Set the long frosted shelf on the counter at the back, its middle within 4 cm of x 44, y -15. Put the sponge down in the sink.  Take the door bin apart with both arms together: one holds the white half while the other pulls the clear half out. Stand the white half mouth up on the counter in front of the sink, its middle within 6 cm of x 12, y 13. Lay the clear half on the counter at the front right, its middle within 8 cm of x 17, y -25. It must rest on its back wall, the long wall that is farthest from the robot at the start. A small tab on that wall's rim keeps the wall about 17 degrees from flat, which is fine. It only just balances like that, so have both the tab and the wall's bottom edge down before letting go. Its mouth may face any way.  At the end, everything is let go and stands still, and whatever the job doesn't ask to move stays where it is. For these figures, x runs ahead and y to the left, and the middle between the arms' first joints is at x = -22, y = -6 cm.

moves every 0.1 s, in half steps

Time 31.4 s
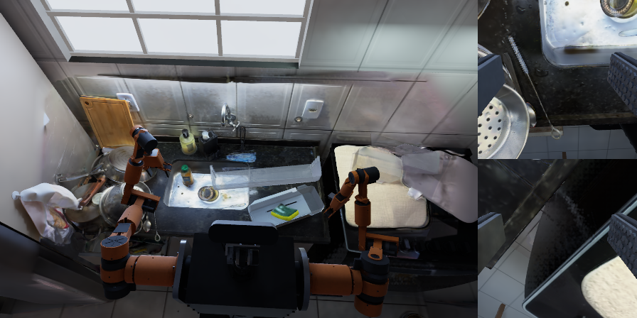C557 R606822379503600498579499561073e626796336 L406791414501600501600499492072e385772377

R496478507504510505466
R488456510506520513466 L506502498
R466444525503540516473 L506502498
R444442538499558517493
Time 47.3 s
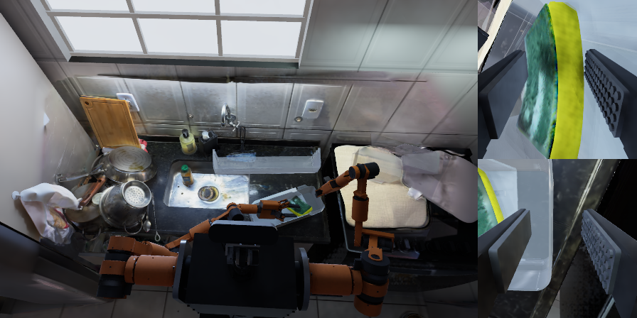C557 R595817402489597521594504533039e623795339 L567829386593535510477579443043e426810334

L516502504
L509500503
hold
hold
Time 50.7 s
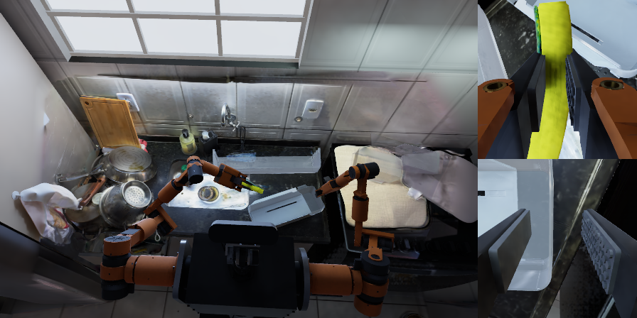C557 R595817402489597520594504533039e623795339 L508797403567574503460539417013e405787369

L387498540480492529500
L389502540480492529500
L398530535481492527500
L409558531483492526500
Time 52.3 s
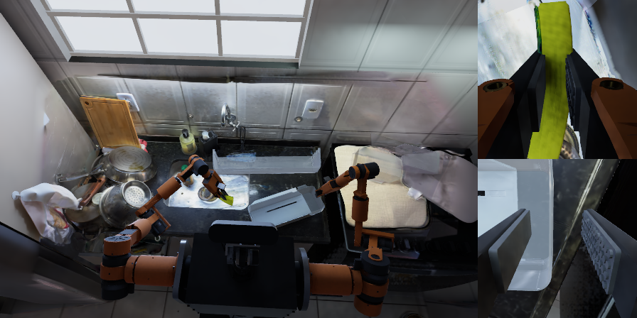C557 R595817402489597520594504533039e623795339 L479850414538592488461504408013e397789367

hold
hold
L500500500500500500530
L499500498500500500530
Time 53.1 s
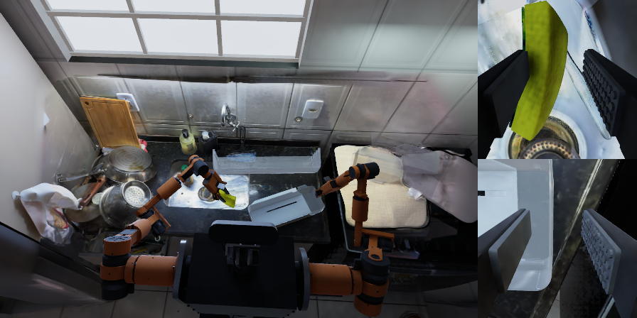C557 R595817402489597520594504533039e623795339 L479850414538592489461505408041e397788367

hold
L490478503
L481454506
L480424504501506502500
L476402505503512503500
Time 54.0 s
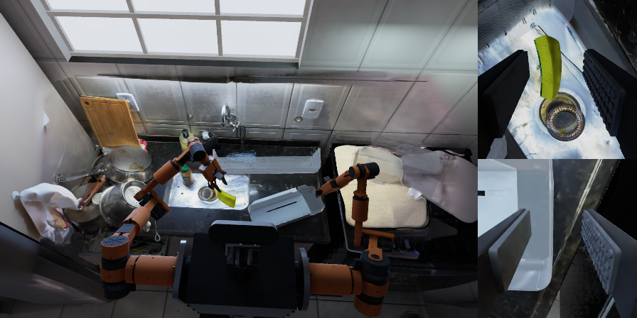C557 R595817402489597520594504533039e623795339 L478816410529595487439508421041e400773379

L565456426516544510500
L575488417514544511500
L577500410511544509500
L577500410513542509500e595510484
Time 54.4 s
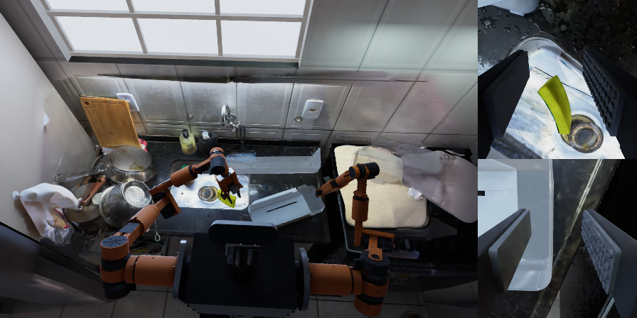C557 R595817402489597520594504533039e623795339 L493813392518598488416509446041e415770381

L576504419513538509500e599514474
L575510423511534507500
L560514449507522504500
L548518471503512503500
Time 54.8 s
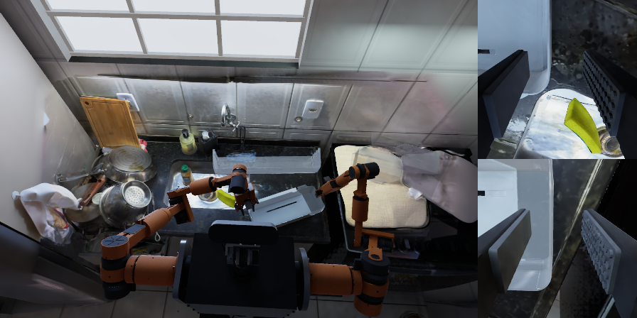C557 R595817402489597520594504533039e623795339 L507815379511599492406507466041e432771377

L526510488e532512480
L506502498e514514485
hold
hold
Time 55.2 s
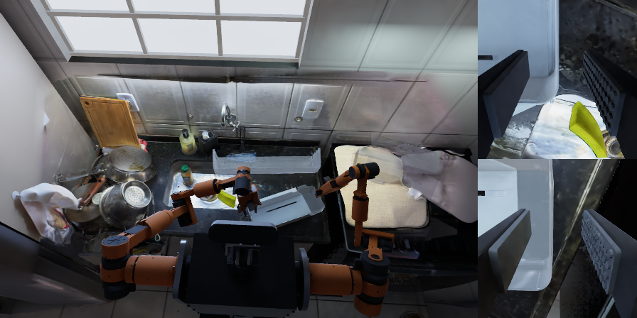C557 R595817402489597520594504533039e623795339 L509817378510599492406507467041e435773375

hold
R496516499 L502518493
R489534499 L503536489501502498500
R489546503 L503548489
R492552507 L504554493e502546464
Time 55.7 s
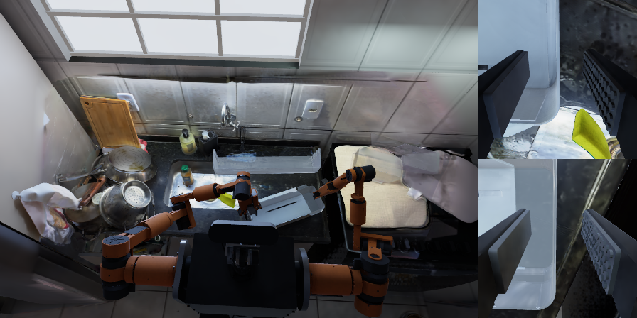C557 R593825403488597521594504533039e622798335 L510824377511599492406508468041e434777373

R493544506 L503546495e509544462
R495536506 L502540493
R499518504 L503520497
R500506500 L500506500
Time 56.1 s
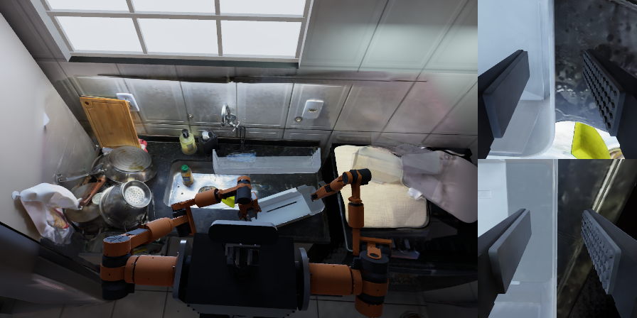C557 R592831403488597520594505533039e621800332 L510830376511599492406508468041e434782368

hold
hold
R500500500502500499461 L500500500500500500460
R500500500502500499461 L500500500500500500460
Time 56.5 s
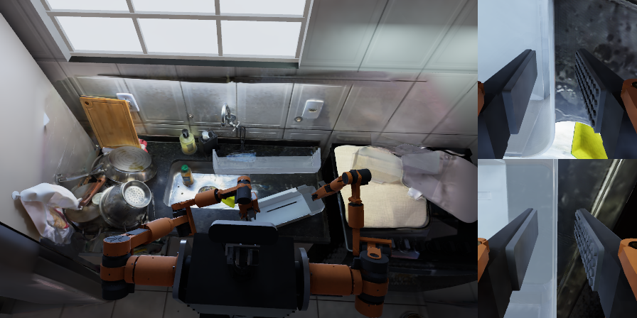C557 R592831403488597521594504533019e621800332 L510830376511599492406508468020e434782368

R500500500500500500472 L500500500500500500472
R500500500500500500492 L500500500500500500491
hold
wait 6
R499484498500502500499 L494484502
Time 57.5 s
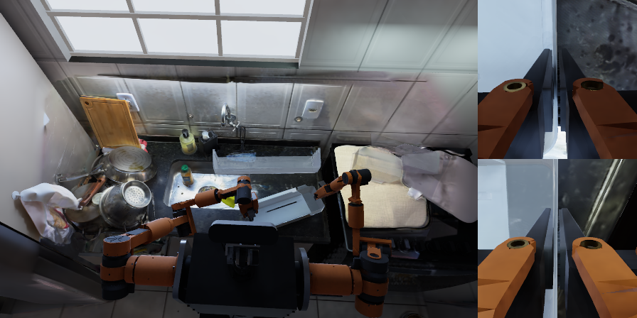C557 R592830403488597521594504532002e621800332 L510830376511599492406508468002e433782368

R501470496 L488470502500502500499
R506478486500512500499 L456480507500512500499
R511492474500520500499 L427492514500520500499e452518502
R513500467500522500499 L405498518500522500499e436526496
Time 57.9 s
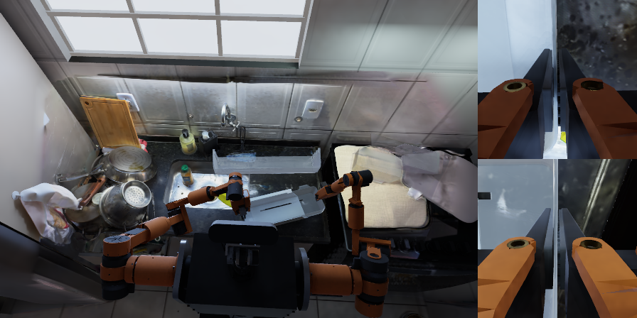C557 R593827399490597522597504524002e620801331 L499826378510599491403507477002e426783370

R512500465500522500499 L397502518500520500499
R512500463500520500499 L394502517500520500499
R514500462500520500499 L394500517500518500499
R514502462500518500499 L395500519500516500499e428518488
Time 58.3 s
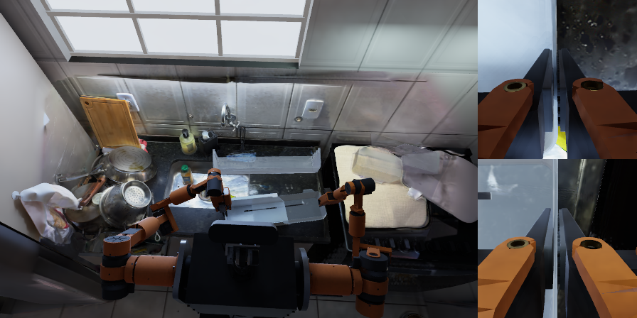C557 R595827393493597523599504511002e620803327 L480826381509599490401507490002e411786370

R514502462500516500499 L396500517500514500499e432520483
R514500462500512500499 L396500515500512500499
R514500462501512502499 L395500513500512500499
R516502462499512502499 L395500511501510502499
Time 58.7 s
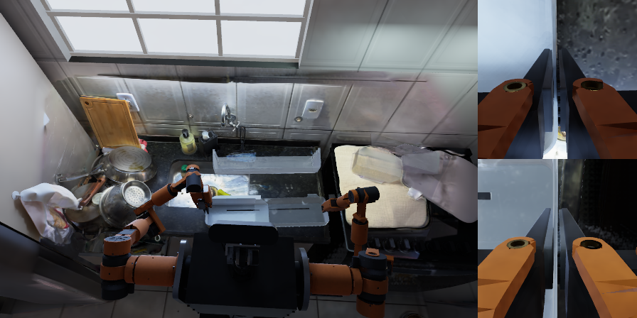C557 R599827384496597524600504501002e621806320 L455826384507599489400507501002e392788367

R514502462498510501499 L395500511501508502499
R512500465500508500499 L396500508500506500499
R511500467500508500499 L395502506500504500499
R507500481500506500499 L416504504
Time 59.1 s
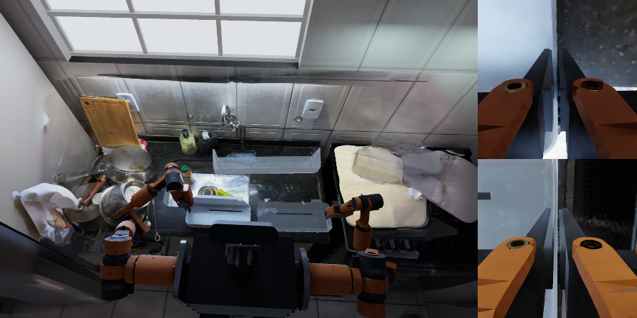C557 R601827377497597523600504497002e622807315 L433826386506599489400506505002e375786363

R501500496 L435506505
L463516503
Re513496500 L485524500
Re513496500 L496516499e486496494
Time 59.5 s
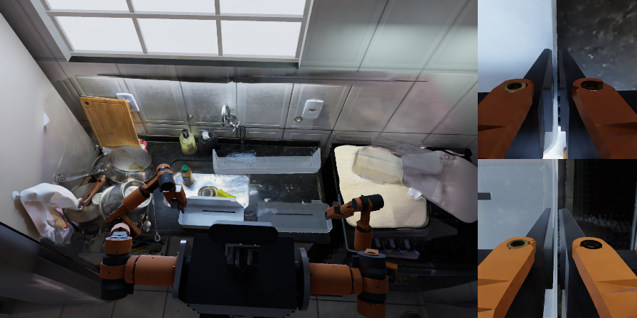C557 R602827376497597523600504496002e623807314 L428829386507599489400508506002e368786359

L500504500e490492501
hold
hold
hold
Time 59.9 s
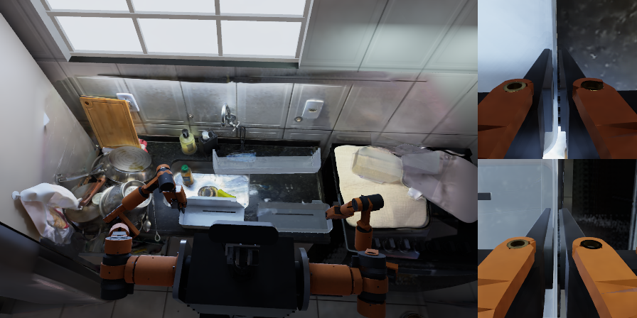C557 R602827376498597523600504496002e624807314 L428829386507599489401508506002e366785359

hold
hold
hold
hold
R496492514480508504499 L500500500500500500534
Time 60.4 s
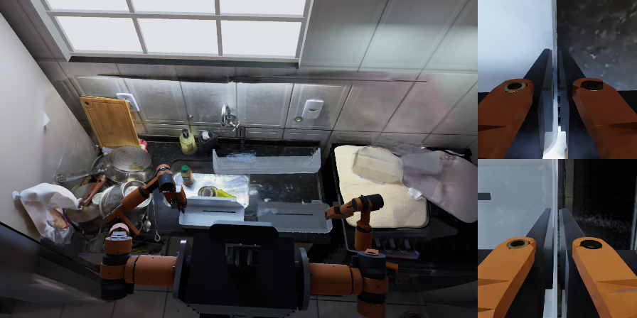C557 R602827377497598520600504494002e623806317 L428829386507599489400508506005e366785359

R492484528462514505499 L500500500500500500534
R485478534456516507499 L498482507500500500528
R484478530457514509499 L498462513500500500509
R482480522457516511499 L501440525500504500500
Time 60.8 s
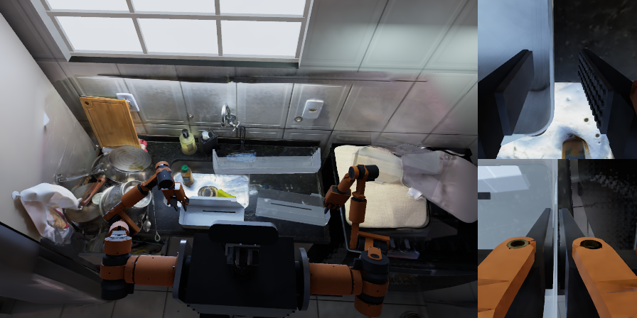C557 R599824382491599490598506480002e618797339 L427824389506599489400507506034e367782363

R480482516457516511499 L507426536500508500500
R478486509458516513499e489456560 L518428545500512500500
R476488503458518513499e492458550 L527436548500518500500e528440558
R474490495458518515499 L526452538501516498500e522448546
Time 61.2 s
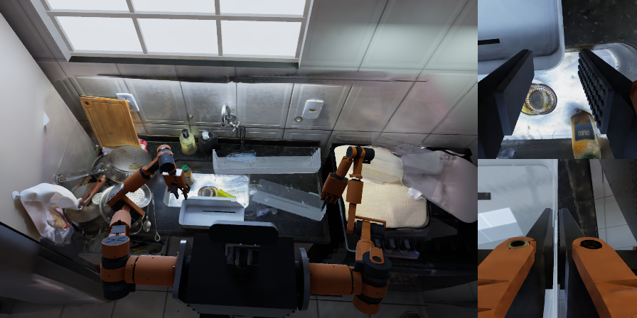C557 R594822383479590461593506463002e615788351 L429810398505599488401507515034e372771373

R469492488461518516499 L519464530502512499500
R465494479462520518499 L511482516500506500500
R462496472462520520499 L506496505
R461498468462522520499
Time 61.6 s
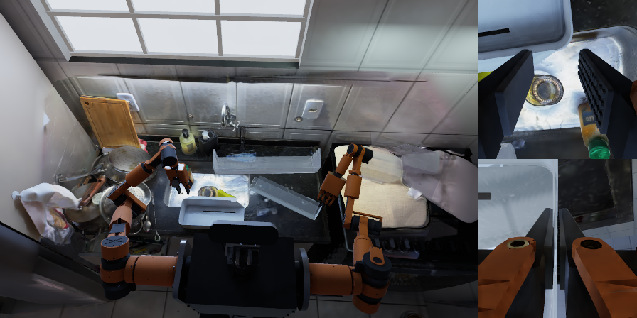C557 R587821379461572443585504447002e611786355 L432807401505599489402507519034e374767377

R461498468462522520499
R467504472470518517499
R474508476475514516499
R485512486486508510499
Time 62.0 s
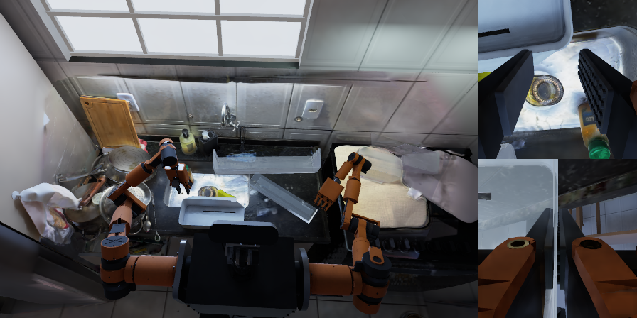C557 R581822374446554436577500436002e610787353 L432807401505599488402507519034e374767377

R494516495495502506499
R498510499 Le492492502
Le492492502
Re510500499
